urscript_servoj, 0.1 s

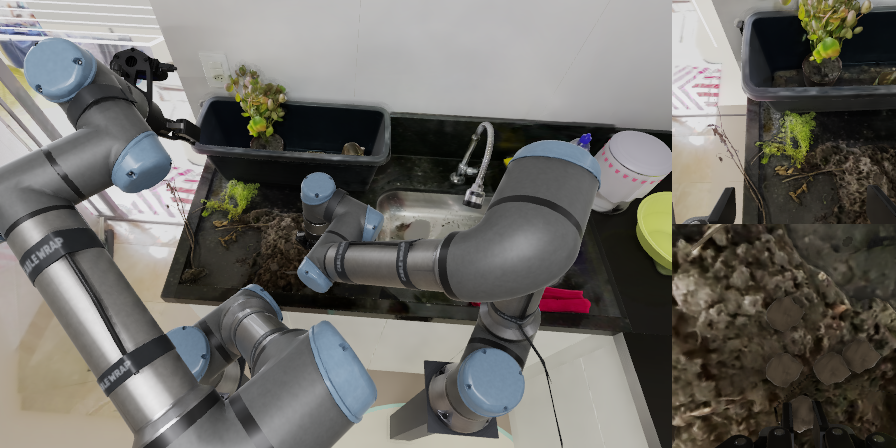R joints -28 -105 -120 -45 90 72, 348 64 38, 0 0 -100, -18 -98 0, 17. L joints -45 -52 -109 -86 70 42, 372 359 443, 50 2 -86, -2 -100 -3, 88. Camera -159 -3 993, 54 3 -84, 7 -100 1
servoj([-0.4841, -1.8368, -2.0935, -0.7795, 1.5697, 1.2574]) # right
rq_move(206) # right
servoj([-0.7867, -0.9110, -1.9079, -1.4940, 1.2227, 0.7336]) # left
rq_move(0) # left

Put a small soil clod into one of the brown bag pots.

servoj([-0.4873, -1.8262, -2.0744, -0.8082, 1.5698, 1.2441]) # right
rq_move(235) # right
